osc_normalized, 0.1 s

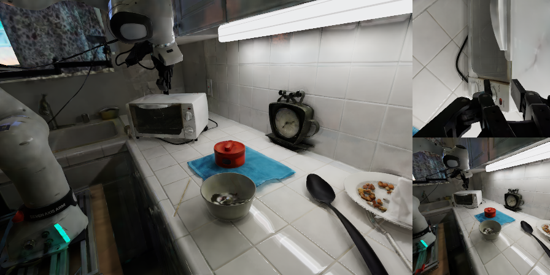R 462 105 276, 18 53 -83, 62 59 51, 29. Camera 168 -686 395, 46 80 -38, 85 -53 -8

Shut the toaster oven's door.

done
